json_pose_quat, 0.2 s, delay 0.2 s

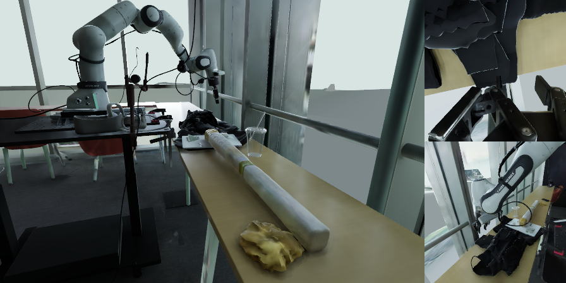R 720 241 187, 18 -3 -98, 23 97 1, 48. Camera 258 -1316 372, 25 93 -28, 96 -26 0
{"arm": {"position": [0.720, 0.241, 0.187], "rotation": [0.093, 0.115, 0.989, -0.005], "gripper": 0.048}}

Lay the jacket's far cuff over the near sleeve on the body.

{"arm": {"position": [0.742, 0.212, 0.171], "rotation": [0.102, 0.038, 0.994, -0.006]}}
